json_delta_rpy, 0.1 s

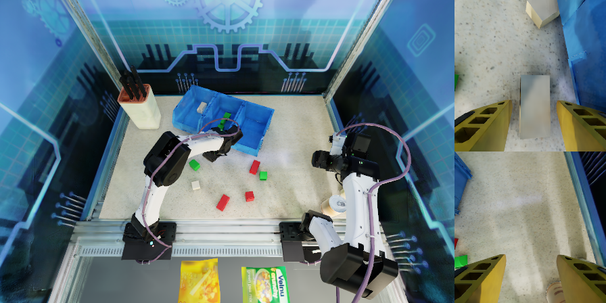R 235 -373 175, 55 -10 -83, -20 -98 -1, 61. L 367 78 25, 41 33 -85, 82 -54 18, 50. Camera -113 2 847, 50 0 -87, 0 -100 0

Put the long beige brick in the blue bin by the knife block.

{"right": {"grip": 0.62}}
